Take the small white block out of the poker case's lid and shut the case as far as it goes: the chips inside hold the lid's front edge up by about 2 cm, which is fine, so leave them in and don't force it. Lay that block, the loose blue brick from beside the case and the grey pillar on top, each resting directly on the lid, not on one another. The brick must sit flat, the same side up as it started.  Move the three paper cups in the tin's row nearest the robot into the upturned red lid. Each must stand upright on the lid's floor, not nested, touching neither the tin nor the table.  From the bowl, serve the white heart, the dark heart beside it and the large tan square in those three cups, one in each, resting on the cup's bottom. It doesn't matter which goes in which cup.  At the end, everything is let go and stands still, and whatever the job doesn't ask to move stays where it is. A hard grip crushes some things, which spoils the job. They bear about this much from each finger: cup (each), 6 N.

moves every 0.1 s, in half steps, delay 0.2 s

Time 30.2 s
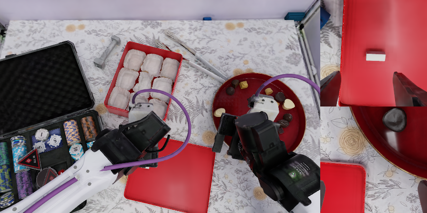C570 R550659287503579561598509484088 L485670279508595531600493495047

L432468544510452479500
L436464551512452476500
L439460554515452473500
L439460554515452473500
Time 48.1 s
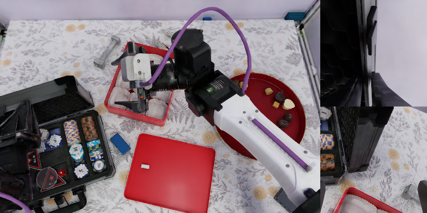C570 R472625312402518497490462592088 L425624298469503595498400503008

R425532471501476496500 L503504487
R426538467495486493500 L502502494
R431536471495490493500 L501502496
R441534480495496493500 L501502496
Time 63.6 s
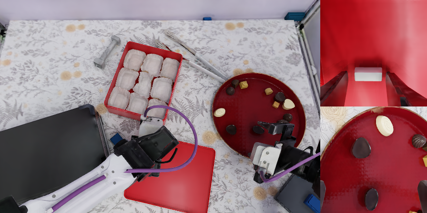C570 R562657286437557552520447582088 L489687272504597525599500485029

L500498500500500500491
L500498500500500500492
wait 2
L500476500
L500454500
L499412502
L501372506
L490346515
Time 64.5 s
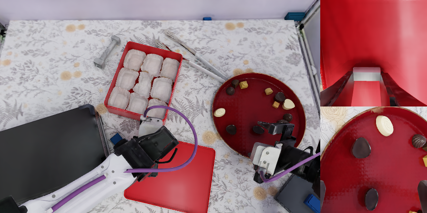C570 R562657285437557552520447582088 L488686272502597524599501485023

L472340515
L436360517
L409382525492496504490
L395414529490496502490
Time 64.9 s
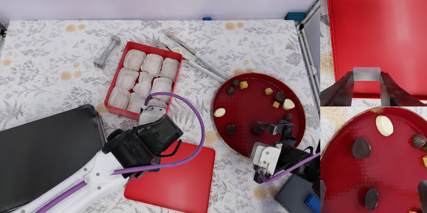C570 R562657286437557552520447582088 L490666275506596527599499483023

L398436529489496501490
L411452522491500498490
L420462524493502496490
L425466531495502493490
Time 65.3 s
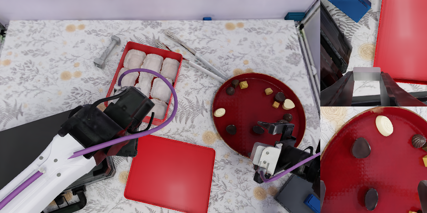C570 R562657286437557552520447582088 L475655281502597524599501488023

L428470533496502492490
L425472536498502490490
L425474539501502490490
L428476539501504490490
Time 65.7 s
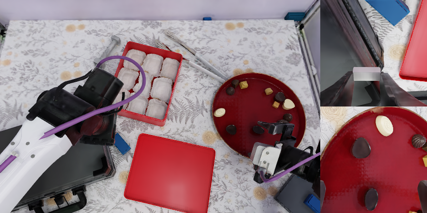C570 R562657286437557552520447582088 L462654286501598520600501490023

L427478541501504490490
L433480540499504492490
L438486537499504492490
L456492528497504495490
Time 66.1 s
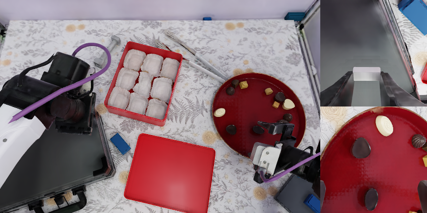C570 R562657286437557552520447582088 L449653292502598520600500492023

L473512517495504493490
L488520511497504495490
L495526509498502493490
L495530509498500493490
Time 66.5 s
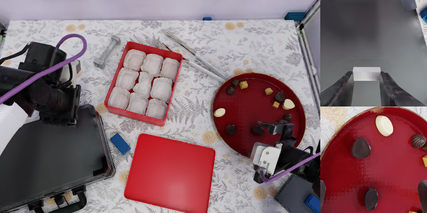C570 R562657286437557552520447582088 L441653296502598519600499492023

L495532509498500493490
L495528512499498494490
L495526512499498494490
L497526510499498494490
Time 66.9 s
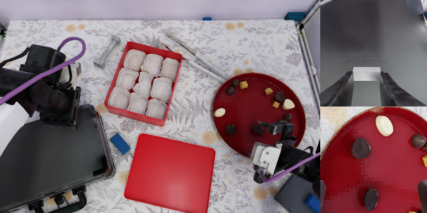C570 R562657286437557552520447582088 L440656296503598518600499490023

L497526510499498494490
L498522509499498494490
L498516509499498494490
L499510507501498493490
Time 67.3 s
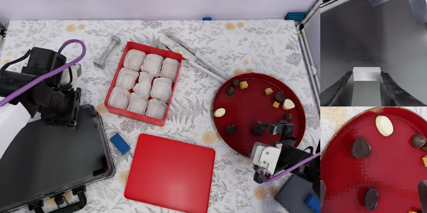C570 R562657286437557552520447582088 L440659297503598518600499490023

L499508507499498494490
L501508506499498494490
L501506506499498494490
L499506504
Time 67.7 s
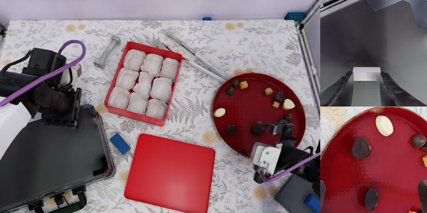C570 R562657286437557552520447582088 L439659297503598519600499490023

L500506503
L502504501
L503502500
hold
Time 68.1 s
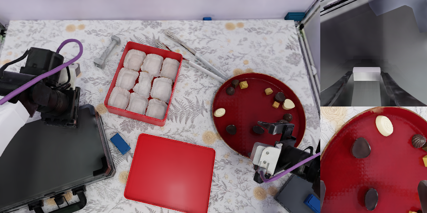C570 R562657286437557552520447582088 L439660298505598519600497492023

hold
hold
L501500498500500500534
L501500498500500500534
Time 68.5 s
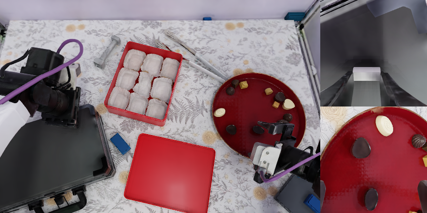C570 R562657286437557552520447582088 L439660298505598519600496491023

L501500498500500500528
hold
hold
hold
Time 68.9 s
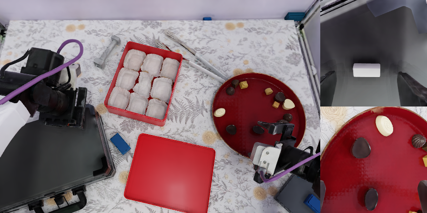C570 R562657286437557552520447582088 L439660298505598519600496491056

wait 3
L500478500
L500458500
L504452529508508499500
L507448560517514496500
L506464565517516496500
L505484572517518496500
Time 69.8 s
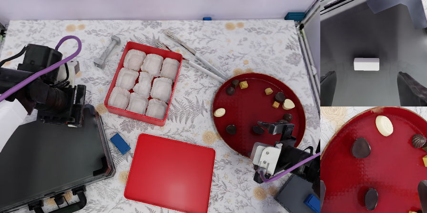C570 R562657286437557552520447582088 L440656300506598521599496490056

L503494581519520495500
L503492596526522493500
L504490610532524493500
L507486616536524491500
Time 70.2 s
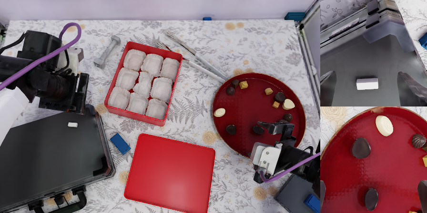C570 R562657286437557552520447582088 L441655309510596526598495482056

L509484614536524491500
L511484618538524492500
L509486620538526492500
L507486616538524492500
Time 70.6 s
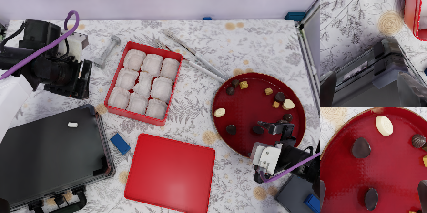C570 R562657286437557552520447582088 L442657322516592536596495471056

L509494614539526491500
L509500614542528491500
L509498604539526491500
L511508603532518493500
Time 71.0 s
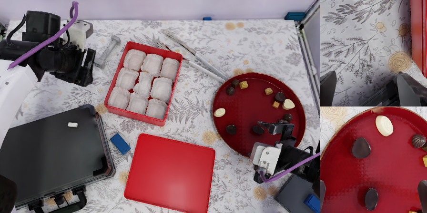C570 R562657286437557552520447582088 L443660336523586545592496460056

L512514601526512493500
L512518598522508495500
L507510576517506496500
L504510561514504496500
